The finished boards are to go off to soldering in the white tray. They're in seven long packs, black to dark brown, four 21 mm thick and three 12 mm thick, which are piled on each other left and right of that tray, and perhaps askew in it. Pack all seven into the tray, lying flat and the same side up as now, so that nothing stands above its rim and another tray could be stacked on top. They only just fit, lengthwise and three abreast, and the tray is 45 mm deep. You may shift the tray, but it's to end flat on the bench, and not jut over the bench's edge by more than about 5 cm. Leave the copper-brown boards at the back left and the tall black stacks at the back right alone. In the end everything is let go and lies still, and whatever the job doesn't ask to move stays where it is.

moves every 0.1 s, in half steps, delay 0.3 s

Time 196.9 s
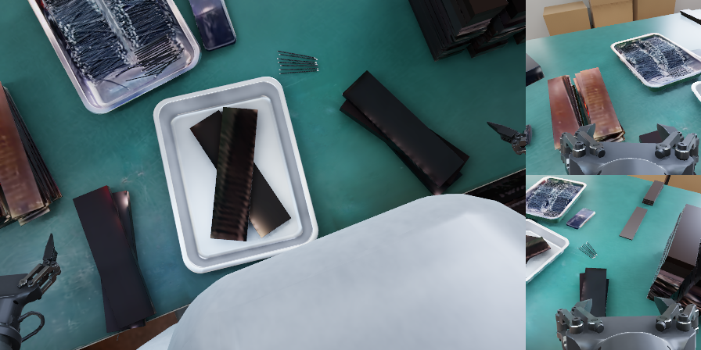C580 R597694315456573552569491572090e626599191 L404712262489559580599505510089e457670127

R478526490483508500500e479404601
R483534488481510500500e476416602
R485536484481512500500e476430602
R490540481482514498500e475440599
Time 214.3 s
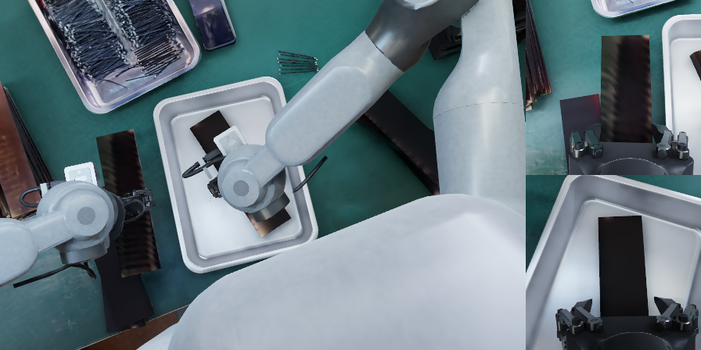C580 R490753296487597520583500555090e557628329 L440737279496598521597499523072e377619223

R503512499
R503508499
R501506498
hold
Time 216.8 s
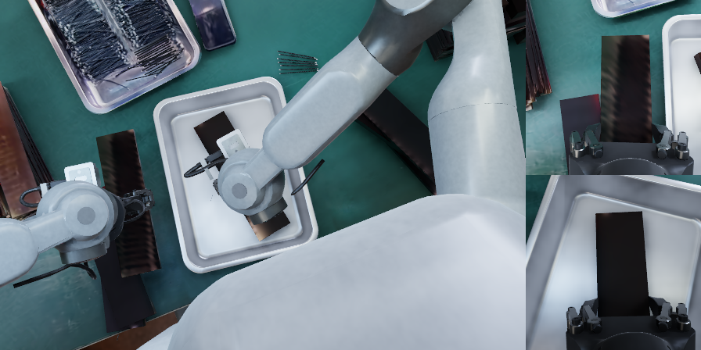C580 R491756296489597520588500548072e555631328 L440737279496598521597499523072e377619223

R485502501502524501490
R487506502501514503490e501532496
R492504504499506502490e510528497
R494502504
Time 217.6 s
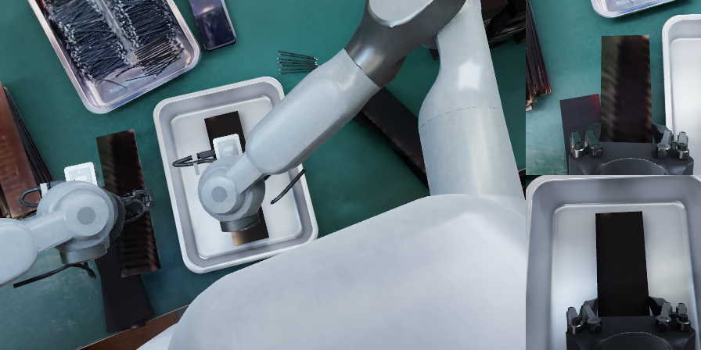C580 R488757295494597522597500524072e553639327 L440737279496598521597499523072e377619223

R495500507
R494500506
R494500506
R495500507
R495500507
R494500506
R494500506
R495500507
R495498509
R494496511502502501490
R494496511
R494498511
R494498511502502501514
R494496511
R495476507
R499456504502500501494
R501426503501500503491
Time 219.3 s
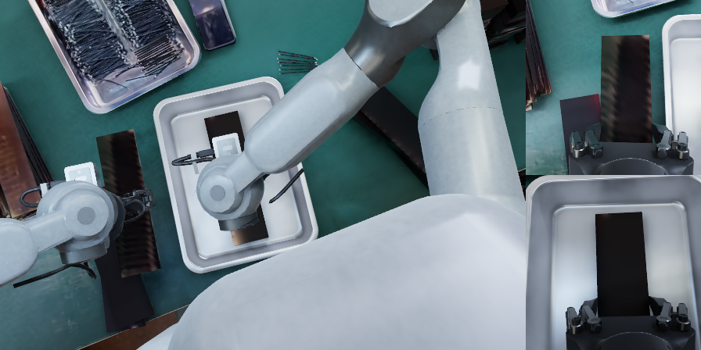C580 R488757295494597523597500523077e553639327 L440737279496598521597499523072e377619223

R508406503499498502493
R543420516501490503500 L528502510
R579446529504486501500 L555504518
R612476532503484499514 L586504527
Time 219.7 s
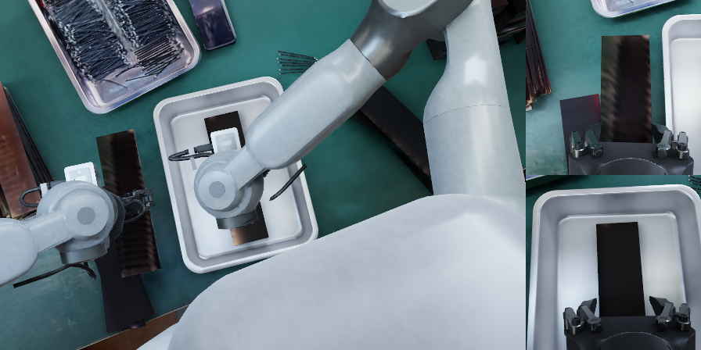C580 R489747296494597523597500523077e557633328 L440737279496598521597499523072e377619225

R616490533502482501514e653464472 L599506533
R624498534502484501510e663466455 L608506537
R624498532502486501500 L608506537
R624498532502486501500 L608506537
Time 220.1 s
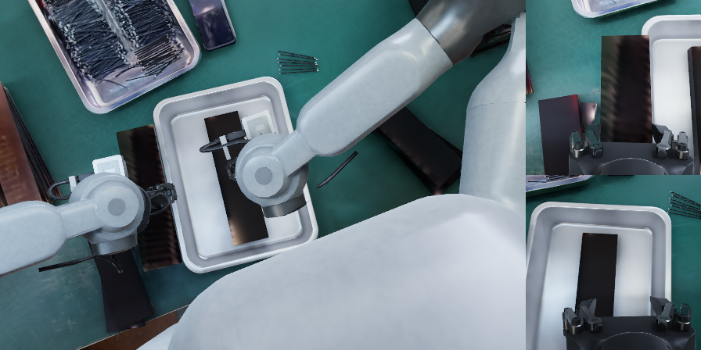C580 R503738300490597524593501536083e576623326 L452738283496598521597499524072e382621238

R623498531502488501500 L610506537
R623498530502488501500 L607508539
R619496530501488503500 L609508539
R616496531501492504500e671624232 L607506539
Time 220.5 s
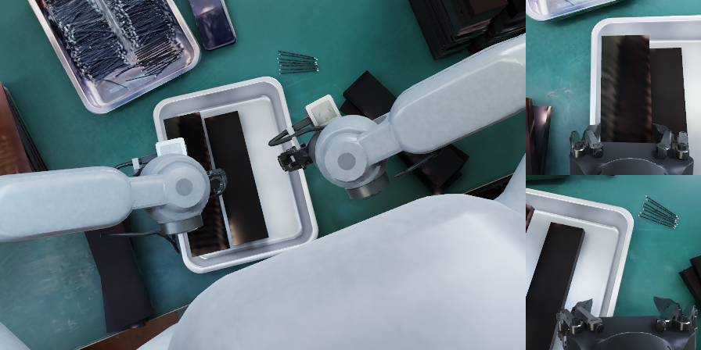C580 R525738307486596524587500550089e608618312 L474739290496598521597499523072e396627260

R609496533502494507500e614578260 L607506539502500501490
R609498535501492509500 L590506533e579540541
R646504531500484500500e534416364 L575504527e566538528
R665508526500480494500e524404379 L541502517
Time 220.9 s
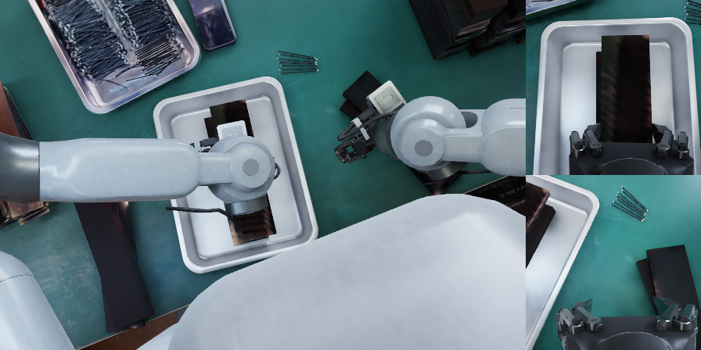C580 R546737312482596523579500562089e639625278 L495740297496598522597499523072e414634274

R677508523500480489500e515410387 L516500508
R643508511498490487500e508434424
R578506501497502490500
R513502494
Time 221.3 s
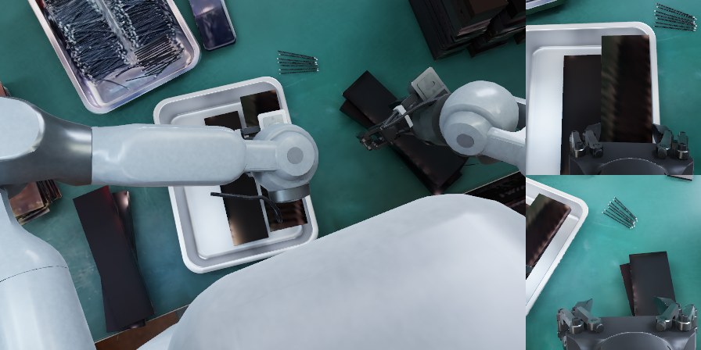C580 R558736318473594523572504569089e646624257 L507741301496597522597499523072e425639280

hold
hold
hold
hold
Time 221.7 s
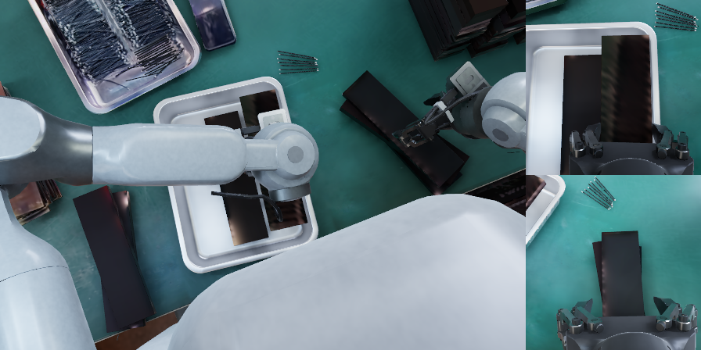C580 R572737319477595522571501570089e647617249 L507741301495597522597499523072e425640280

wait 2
R500520500 L499522497
R500536500499500497500 L499544497
R499532496 L497538497
R496530494e501528509 L496530499
R499532497e501532504 L499528502
R495530502 L497530497
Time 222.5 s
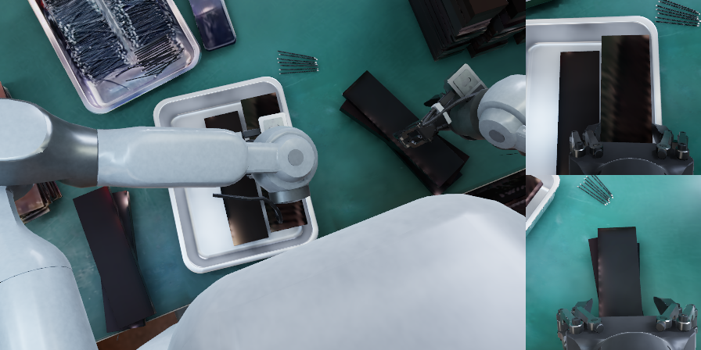C580 R573741320479595522571500570089e647619251 L508746300496598522597499523072e426642280

R494522504 L498524499
R496520499 L497518501
R498518499e501520504 L496512501
R499516497e500522500 L496510501
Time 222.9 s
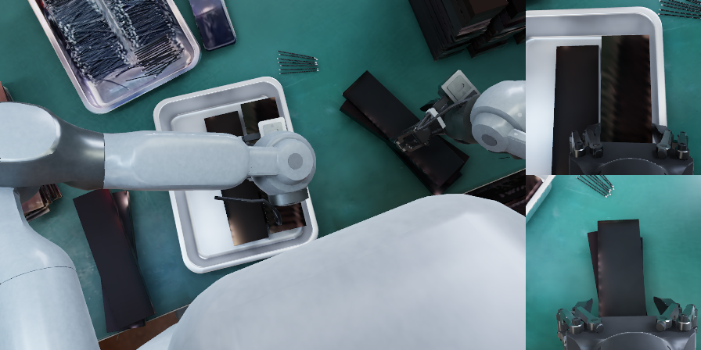C580 R573747319479595521571500570089e647622253 L508751300496597522597499523072e426645280

R495510502 L496510499
R497506503 L496508501
R497504501 L492504499
L489502500
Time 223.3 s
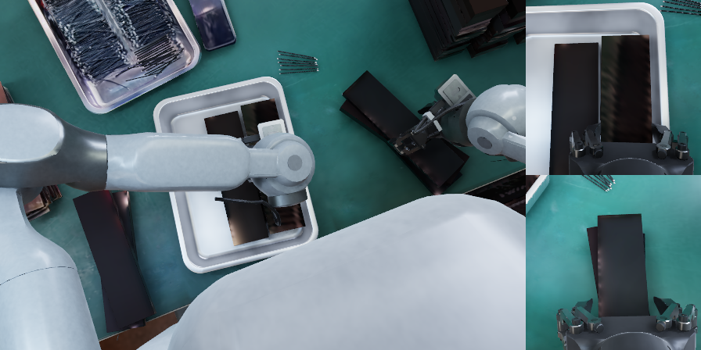C580 R573750319479596521571500570089e647625254 L507753300496597522597499523072e427646279

L488502498
L492500499
L494500500
L496500501
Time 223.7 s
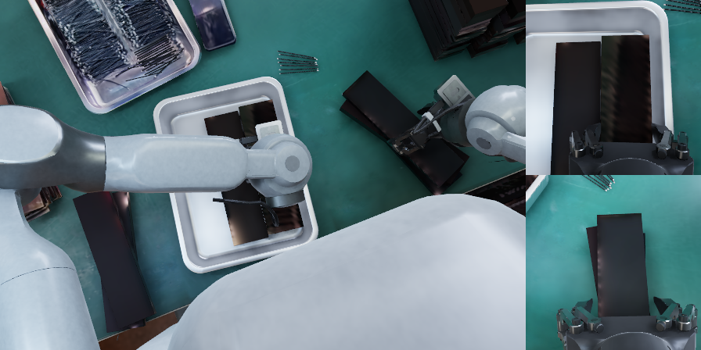C580 R573751319479596521571501570089e646625255 L506754300496598522597499523072e426646279

L496502501
L496502501
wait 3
R500504500 L498500499499500502514
R499510502 L498500499499500502506
R500508500498500499491 L500480500
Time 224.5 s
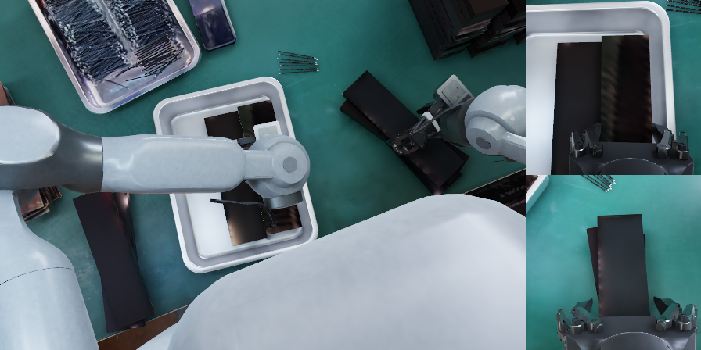C580 R572751319479595521571500570089e646625255 L506754300496597522597499523072e425646279

R501504498498500499491 L504460499
R500500500500500500471 L501428498
R502500501500500500476 L490410492
R502500501500500500484 L459428472501498498500
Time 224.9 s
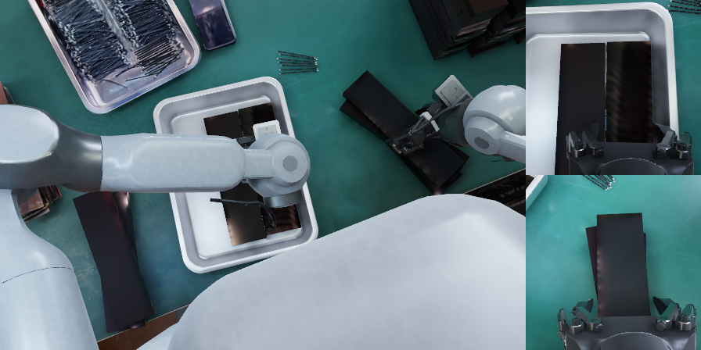C580 R572752319479596521571501570085e646625256 L505752300494597522597501523078e425644279

R500500500500500500487e501508492 L430458451
R500480500500500500487e504508476 L410484438498496499511
R500460500500500500487 L410494436499496497511
R478432501502504501490 L409498435498496499509
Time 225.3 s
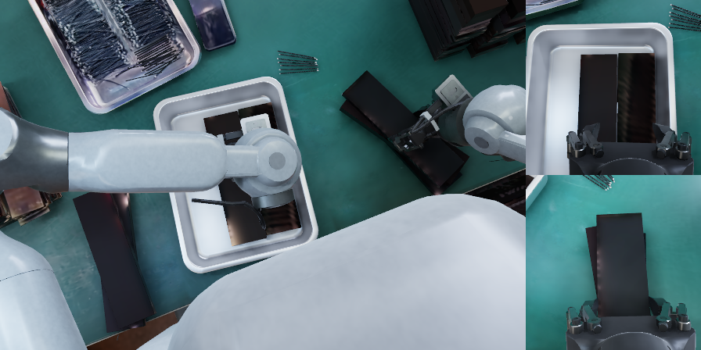C580 R572752319479596521571501570072e646625256 L498738297494597522597500525078e417636276

R462418495502508501490 L407498434500496500500e424464428
R425452473500512500490 L408496437500496500500e425460420
R399488461498518499490 L405498434498494499500
R374504455497518501490 L409498435
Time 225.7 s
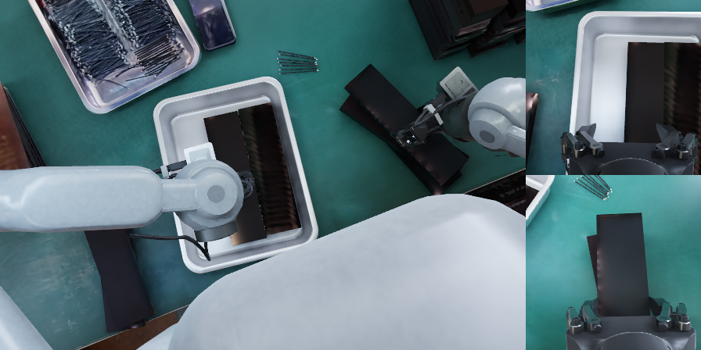C580 R571743320480596521574501567072e646624254 L479737285494597521596500528088e399631262

R370504459499518502490 L407498434498496499500
R369504457499516502490 L408498437500494500500
R369504457499516502490 L408498437500494500500
R368506454499514504490e348512692 L409498435498494499500
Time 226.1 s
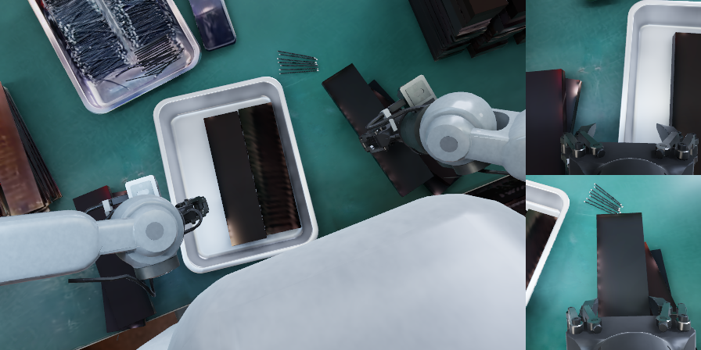C580 R554740315485596525585499553072e641626271 L459737273493597521595500532088e384624242

R368506454499514504490e315494684 L407498439498492499500
R380498474503514497490e297494656 L423498449500494500500
R373498474503514499490 L436498458500494500500
R389500473502510501490 L468500478
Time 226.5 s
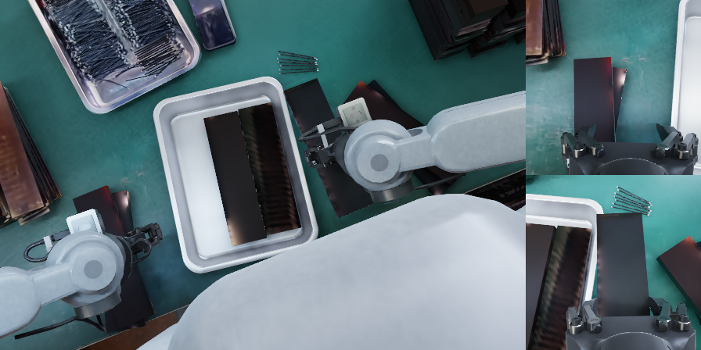C580 R531742306488596526593502536072e621634302 L439736261492597521594500535088e375620211

R408504473501508503490e352496551 L491500495
R449502482e407480528 Le501504492
R478496501
R496498505
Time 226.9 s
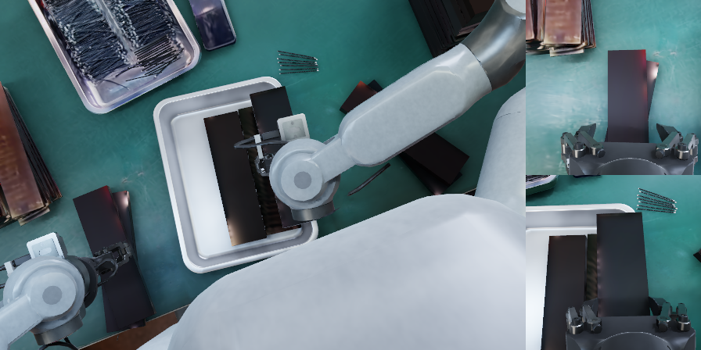C580 R511742301493596528597501523072e588636323 L429736254491598520592500538088e375622186

R501498504
R501498504
R501498504
hold
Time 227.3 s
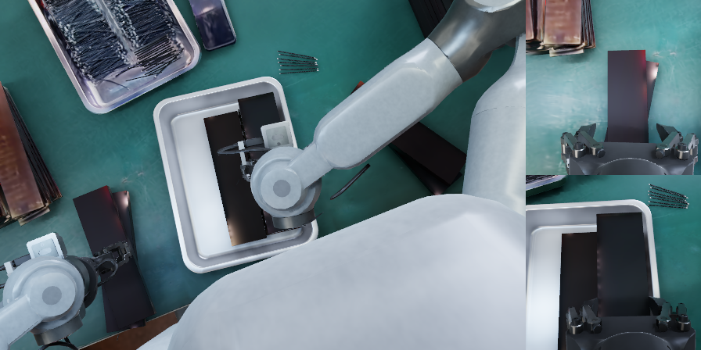C580 R506742299492596528597501523072e578634326 L429736254492598520592500538088e375623185

hold
hold
hold
R500520500 L501520503
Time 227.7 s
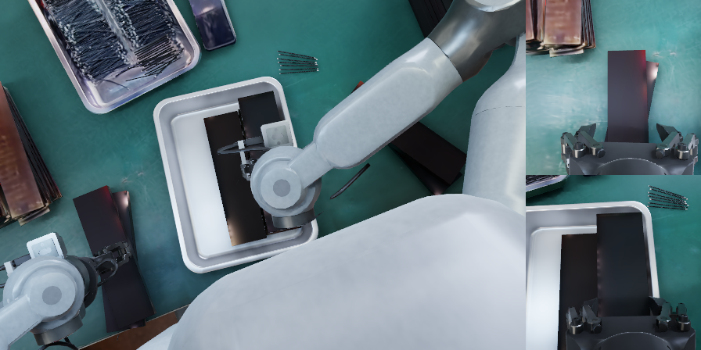C580 R506742300492596528597501523072e578634326 L429736254492598520592500538088e375623186

R500538500 L503538503
R503534497e465486509 L501530498
R502528494e459478508 L502528494
R499522504 L503528497
R499524502 L501530496
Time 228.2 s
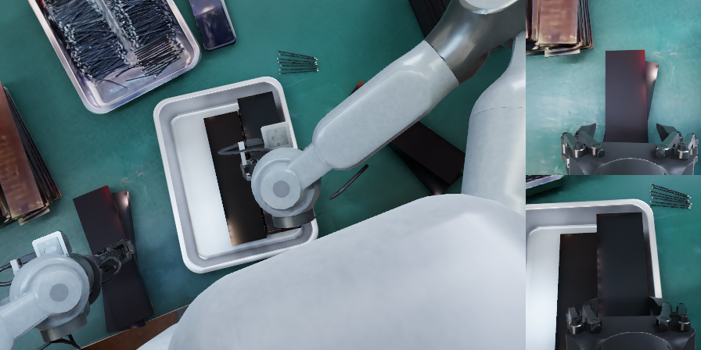C580 R506746300492596528597502523072e577635326 L429740255491597521592500538088e374623191

R501522498 L501524496
R501520496e480498503 L501520498
R501514498e480492503 L501512498
R499508502 L501510498
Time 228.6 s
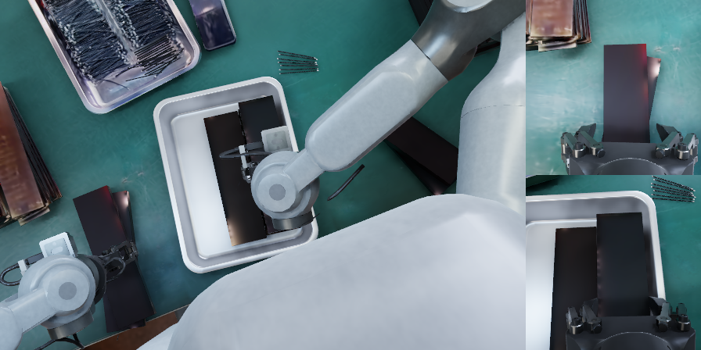C580 R506750300492595529597501523072e572633327 L429745255491597521592500538088e374623196

R499508504 L503510499
R500510500 L501512498
R501510498 L500512500
R499512497 L500512500
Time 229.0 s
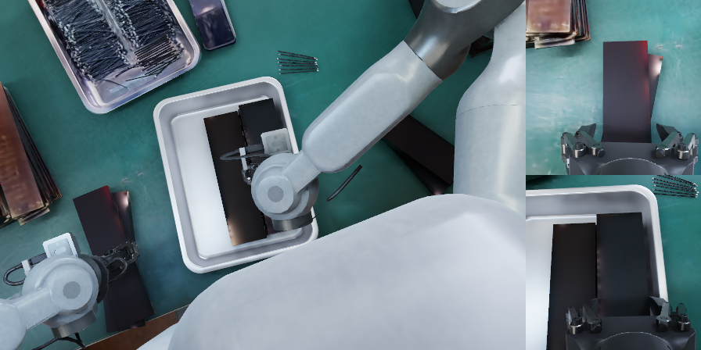C580 R506753300492596528597501523072e570633328 L429748255491597521592500538088e374624199

R499508497 L500508500
R501504498
hold
hold
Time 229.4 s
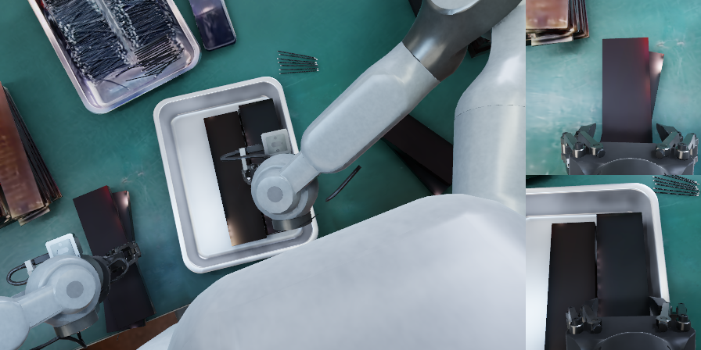C580 R506754300492595529597501523072e570634328 L429750255491598520592500538088e374624201

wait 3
R501502498500500500514 L502506501
L502510501
R500478500 L500508500501500498491
R500458500499500497494 L500502500501498498491
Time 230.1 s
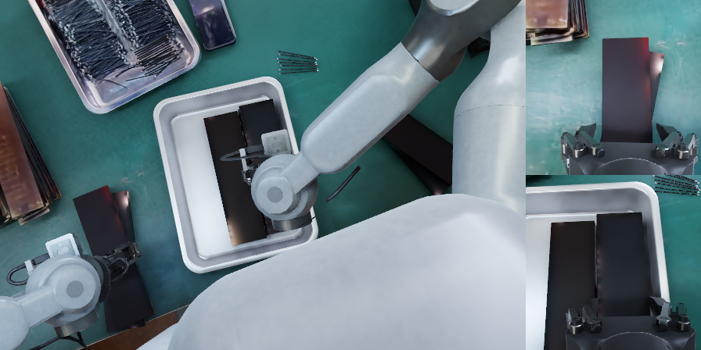C580 R506755300492596529597501523072e570634328 L429750255491598520592500538088e374625201

R511424506500498500491 L497500497500498500471
R517404511501494503493 L499500497499500502476
R562430522501482503500 L499500497499500502484
R594464534501472503500 L501500498498500499487
